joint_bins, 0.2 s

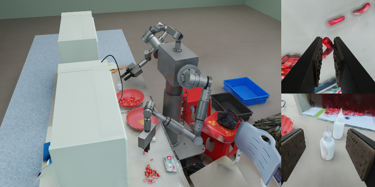R joints 38 -65 -102 -136 -66 16 100, 257 -387 111, 89 23 -39, 24 -97 -1, 48. L joints 72 90 -87 -113 -28 122 17, 360 446 65, 0 0 -100, -76 -65 0, 12. Camera 780 1471 1255, -28 -77 -56, -94 35 0

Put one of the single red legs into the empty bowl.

128 128 128 128 128 128 128 155 117 144 138 116 135 148 92 0
